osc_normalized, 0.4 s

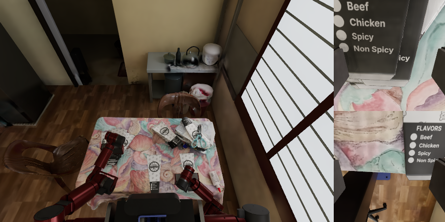R 292 -180 72, 3 0 -100, 3 -100 1, 73. L 512 334 56, -2 5 -100, 3 -100 -5, 73. Camera -53 -28 1258, 64 -3 -76, -2 -100 2

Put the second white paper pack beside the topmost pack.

[0.000, 0.000, 0.000, 0.000, 0.000, 0.000, -0.84, 0.053, 0.111, -0.020, -0.040, 0.004, -0.021, -0.84]
